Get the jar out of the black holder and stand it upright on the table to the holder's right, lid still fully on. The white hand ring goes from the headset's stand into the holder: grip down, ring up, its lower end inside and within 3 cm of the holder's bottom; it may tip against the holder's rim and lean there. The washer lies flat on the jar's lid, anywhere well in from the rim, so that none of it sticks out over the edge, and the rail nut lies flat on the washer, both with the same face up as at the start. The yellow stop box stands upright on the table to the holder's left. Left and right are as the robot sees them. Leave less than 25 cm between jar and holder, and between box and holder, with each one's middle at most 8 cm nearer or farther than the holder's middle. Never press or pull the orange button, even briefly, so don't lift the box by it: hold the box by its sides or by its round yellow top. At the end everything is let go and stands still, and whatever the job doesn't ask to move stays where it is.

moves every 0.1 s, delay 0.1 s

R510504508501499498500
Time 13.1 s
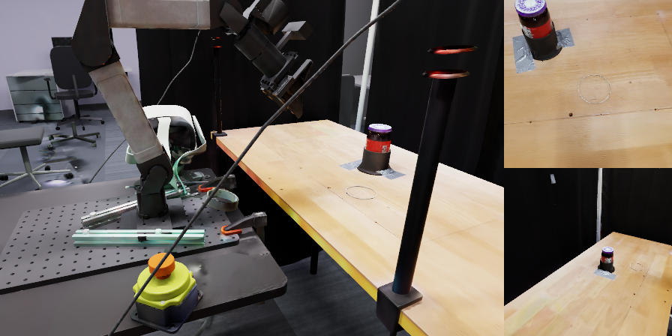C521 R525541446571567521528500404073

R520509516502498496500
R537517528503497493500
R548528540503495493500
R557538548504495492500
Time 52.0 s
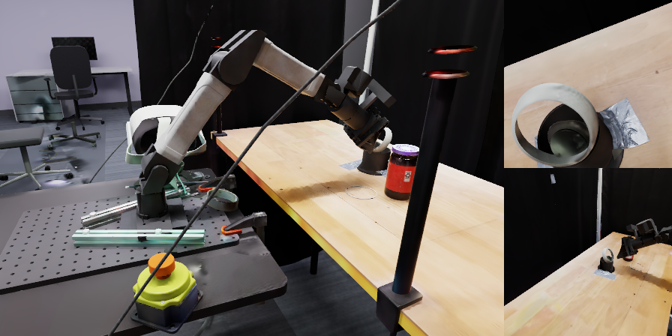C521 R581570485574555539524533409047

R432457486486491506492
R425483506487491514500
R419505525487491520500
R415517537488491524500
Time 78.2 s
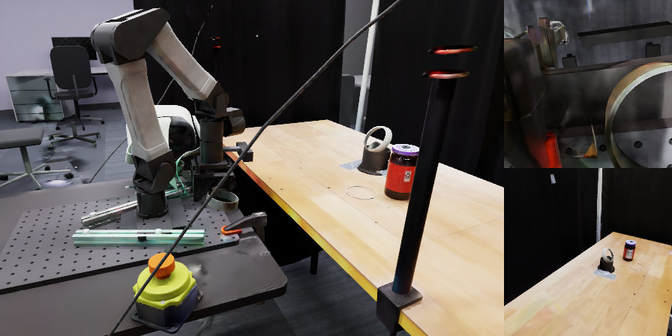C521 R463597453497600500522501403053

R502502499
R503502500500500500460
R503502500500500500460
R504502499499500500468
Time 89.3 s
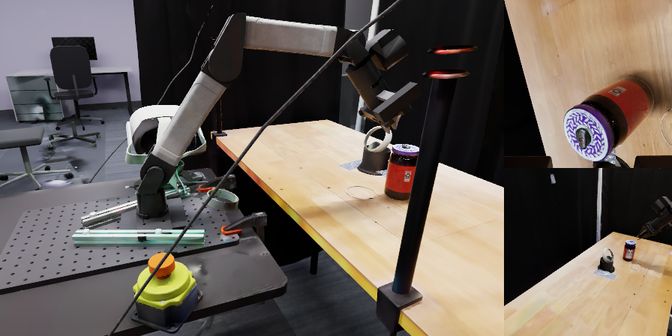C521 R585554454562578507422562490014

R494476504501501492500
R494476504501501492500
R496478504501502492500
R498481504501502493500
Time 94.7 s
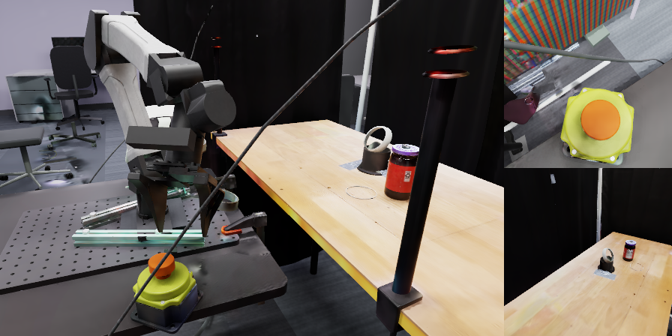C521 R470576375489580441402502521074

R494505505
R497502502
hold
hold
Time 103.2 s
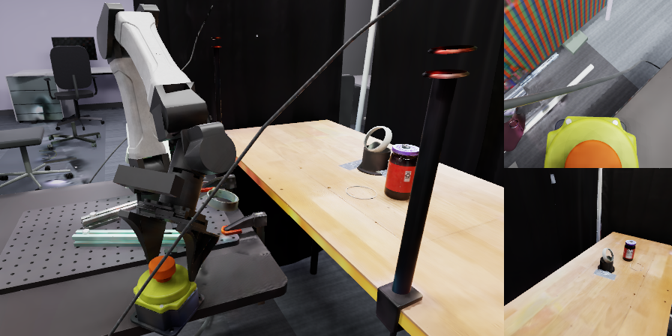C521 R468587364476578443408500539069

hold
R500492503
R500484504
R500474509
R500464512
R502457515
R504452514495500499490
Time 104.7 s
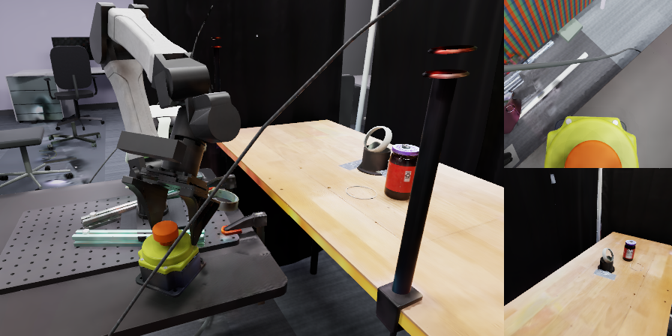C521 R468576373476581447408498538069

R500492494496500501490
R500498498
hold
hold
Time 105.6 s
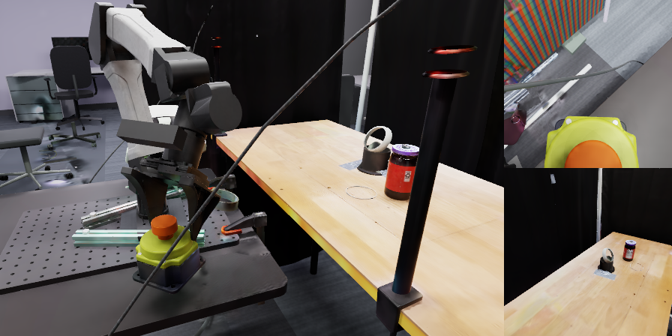C521 R468573371477578443407499537069

R530494511500470499490
R535494513501465498490
R538496514502463497490
R539497516502462497490
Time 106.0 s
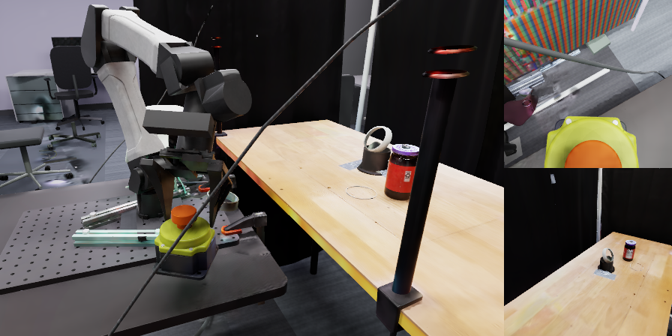C521 R475570374491578438401497511069

R540497518502461497490
R539497521502460497490
R539497522502460497490
R539496524502460496490
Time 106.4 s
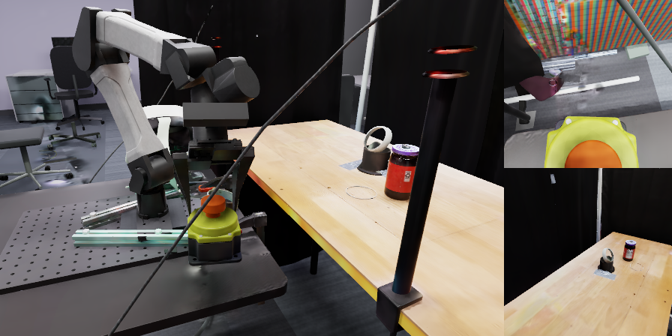C521 R484568380513579440403497475069

R539495526501460496490
R538493528501459495490
R538492529501459495490
R538491532502459494490
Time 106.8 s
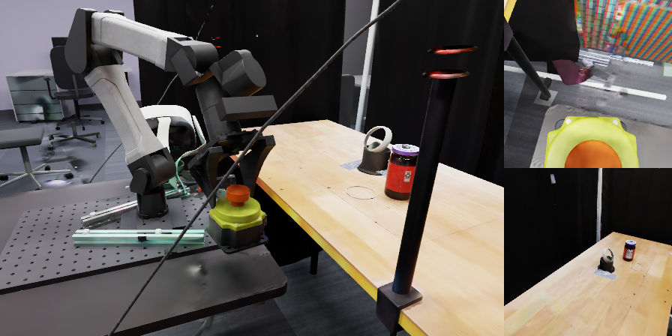C521 R493567388534581452421496438069

R539489536502459494490
R541487545502459492490
R543485552502459491490
R546487564502460490490
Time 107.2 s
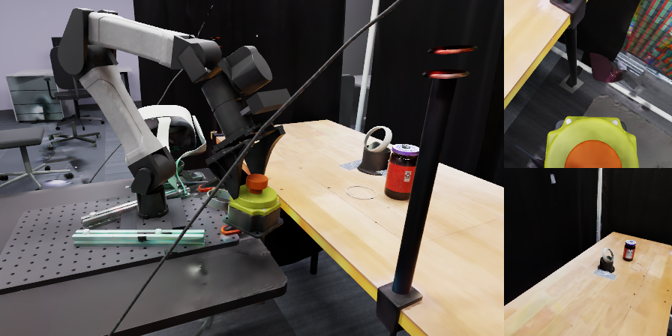C521 R499566398546582466446496416069

R548489573503462490490
R550492581504466489490
R551494584505471490490
R551495586506475489490
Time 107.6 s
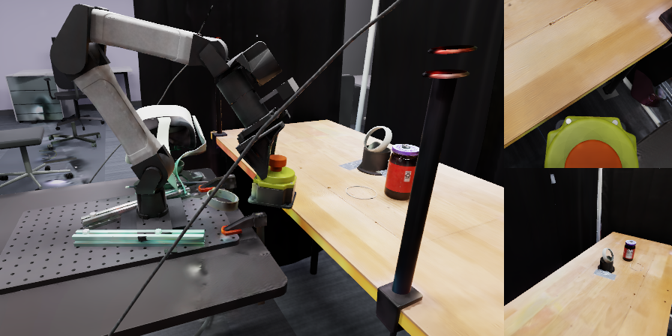C521 R509566420557581487483496401069

R551494586507478489490
R552492586507480488490
R553491586507481487490
R553491588507481487490
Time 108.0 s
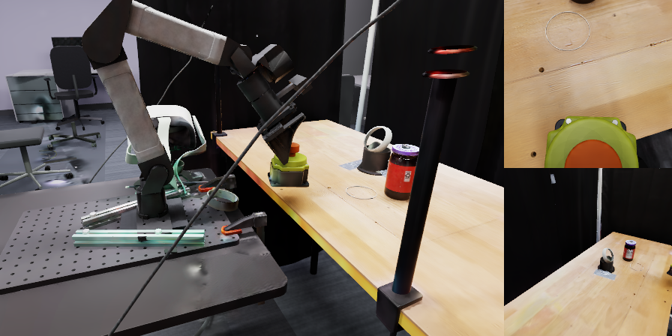C521 R520568446560580506512498401069

R552491590508481488490
R551492591508480489490
R550492592508478489490
R547493593508476490490
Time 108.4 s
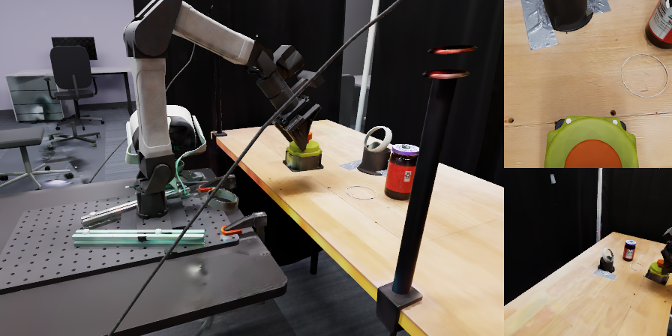C521 R533568472561577519531499405069

R544493596508474491490
R542496594508474492490
R540498592508474493490
R538504579508479494490
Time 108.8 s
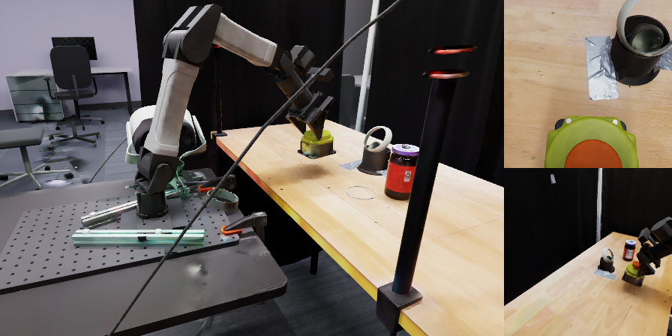C521 R548569498560573533550498413069

R537510567506483496490
R533517552505487498490
R532521543503490499490
R524525533502492501490
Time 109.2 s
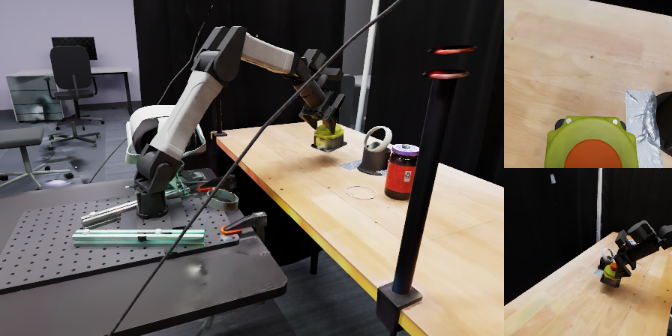C521 R562571517560568542559498419069

R520526528502493502490
R511524520502494502490
R505521515503494502490
R501518512503494502490
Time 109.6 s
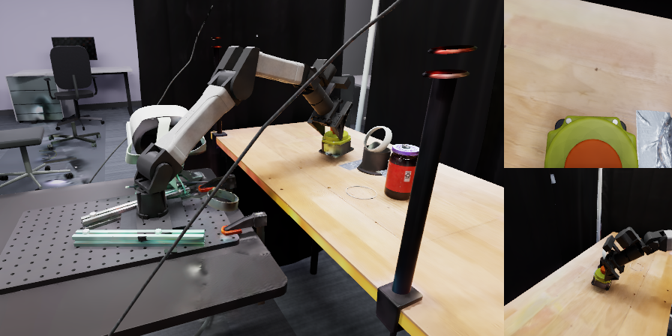C521 R568579523559569542560497420069

R502515512504494501490
R502511513504494500490
R502508513505494500490
R503506513505494499490
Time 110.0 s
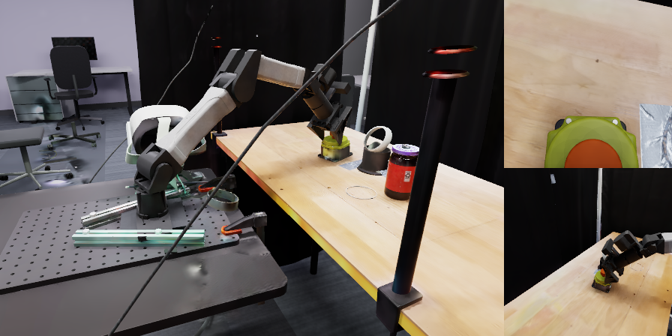C521 R568582523558570541560497420069

R502506513505494499490
R502506513505494499490
R502506513505494499490
R503506512504494499490
R502506509503496500490
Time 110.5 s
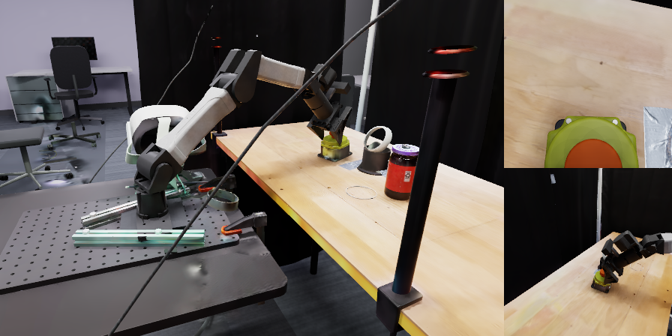C521 R568582524557569544562499421069

R501505505502497500490
R500505502
R500505499
R500505498
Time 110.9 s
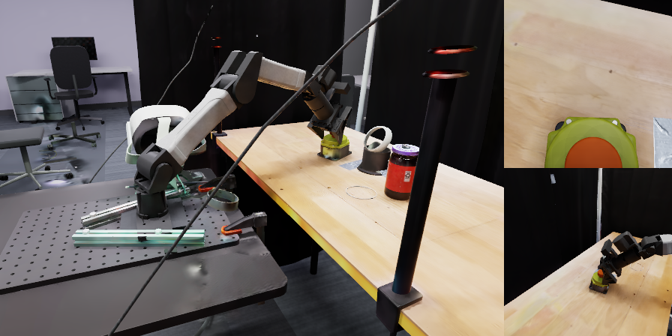C521 R569582527557567548565500424069

R499505497
R499504497
R499504498
R499504498
R499504498
R498504498
R498504499
R498504499499500502514
R498504499499500502506
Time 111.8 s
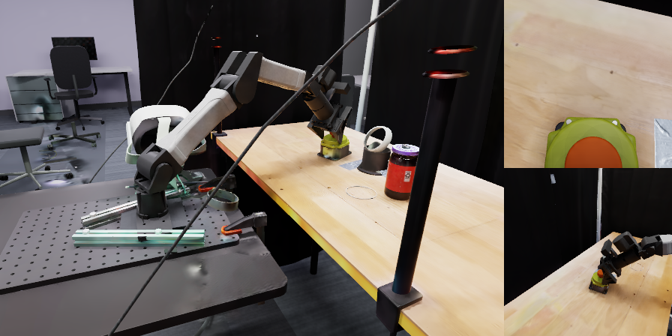C521 R569582527557567548565500424069

R498504499499500501505
R499500498
R500499497
R500499497
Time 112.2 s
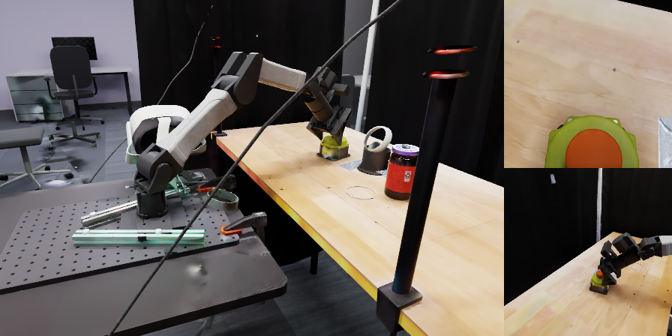C521 R569583527556567549565500424073

R498495496
R496492495500501500500
R494487492501501499500
R491480490502501498500
R486472487502501497500
R484463485502501497500
R481455481503501496500
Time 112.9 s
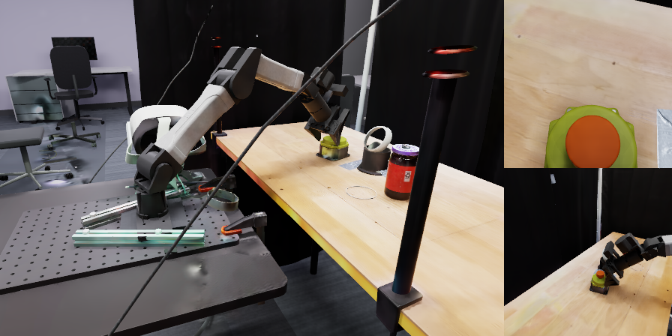C521 R565583524555568548565501424073

R480447479504501494500
R476444477505501494500
R475445477505501494500
R478452479504501494500
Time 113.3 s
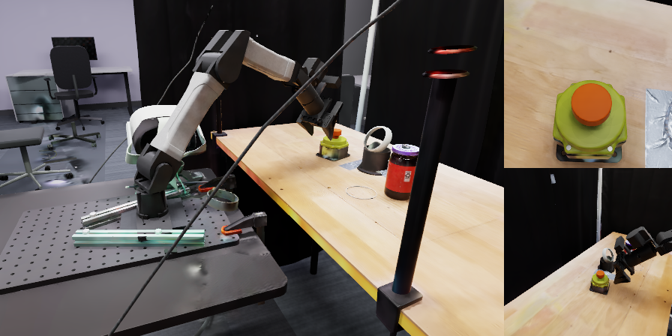C521 R558575518555568548565501424073

R479460480503501496500
R487472486502501497500
R492481490502501497500
R495488493
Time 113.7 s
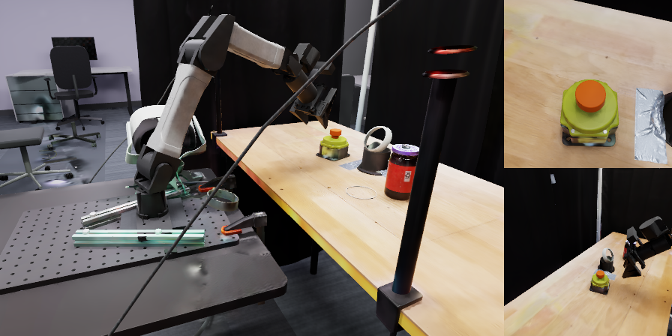C521 R553566514557565550565501424073

R495490494
R497487495
R497486495
R498486496
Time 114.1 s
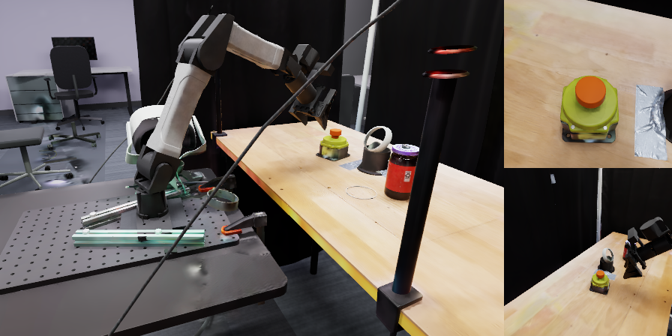C521 R552566513557565550565501424073

R499488498
R501493499
hold
R500505499
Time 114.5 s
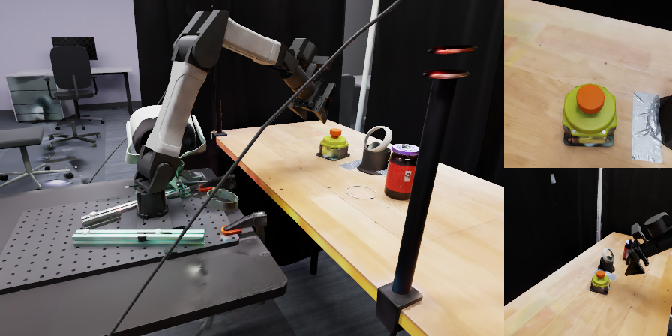C521 R552562513559562551565501424073

R499505499
R499504500
R500504499
R500504499
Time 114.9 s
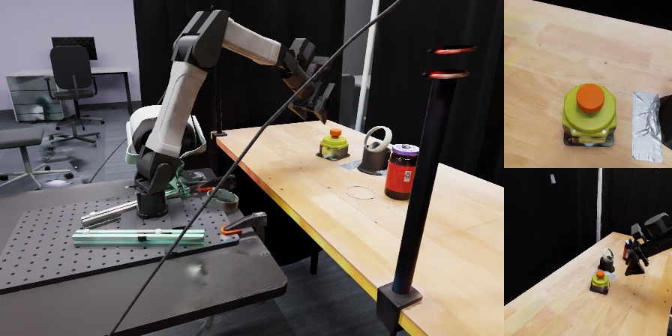C521 R552562513559562551565501424073

R500503499
R499503500
R500503500
R500503499
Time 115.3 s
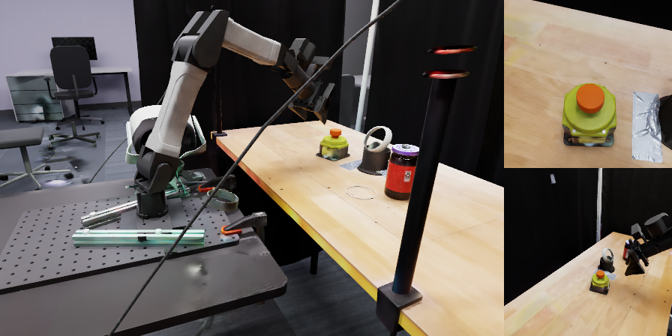C521 R552562513559562551565501424073

R500503499
R499503500
R499503500
R500503500
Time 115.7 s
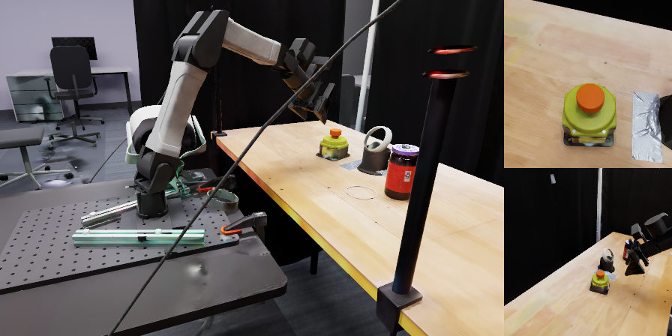C521 R552562513559562551565501424073

R500503499
R500503499
R500503500
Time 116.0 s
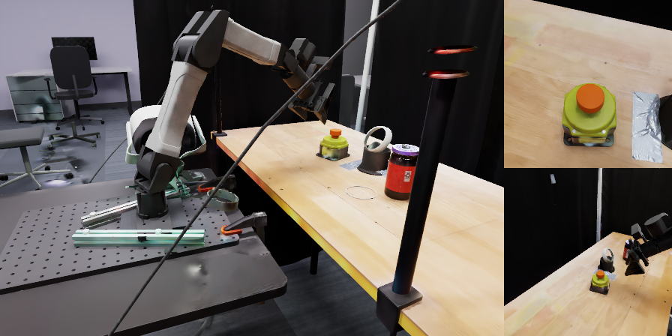C521 R552562513559562551565501424073

R500503500
R500503500
R500503499
done
